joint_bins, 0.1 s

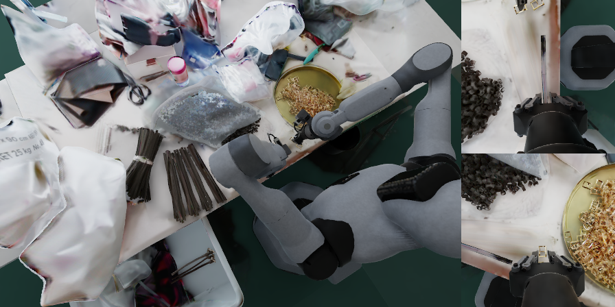R joints -147 -51 89 122 145 -17 55, 350 -85 22, 18 6 -98, 34 -94 0, 23. L joints 117 77 -53 -124 -95 26 -1, 293 122 22, -1 -1 -100, -100 -4 1, 20. Camera 192 348 1218, 20 -12 -97, -51 -86 0

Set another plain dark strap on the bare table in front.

128 116 136 122 149 143 138 62 122 120 133 129 115 132 128 56
